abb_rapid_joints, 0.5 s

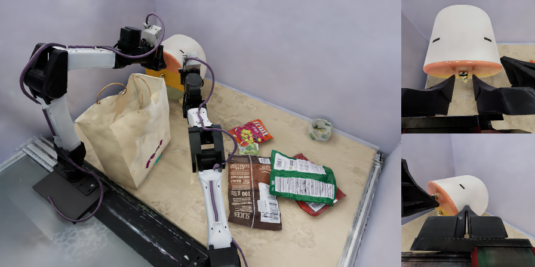R joints 44 159 135 41 0 0, 551 220 213, 70 66 28, 69 -72 -1, 0. L joints 4 96 71 2 2 1, 507 332 210, 91 2 -41, 2 -100 0, 44. Camera -184 -364 819, 56 39 -73, 58 -82 0
T_ROB_R: MoveAbsJ [43.7,158.7,135.1,40.6,-0.1,-0.1], vmax, fine, tool0;
T_ROB_R: g_MoveTo 0.0;
T_ROB_L: MoveAbsJ [3.7,96.1,71.1,1.9,2.4,1.0], vmax, fine, tool0;
T_ROB_L: g_MoveTo 44.0;

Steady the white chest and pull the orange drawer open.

T_ROB_R: MoveAbsJ [44.1,158.8,135.1,38.9,-0.7,-0.2], vmax, fine, tool0;
T_ROB_L: MoveAbsJ [3.6,95.9,71.1,1.3,2.2,1.0], vmax, fine, tool0;
T_ROB_L: g_MoveTo 43.7;
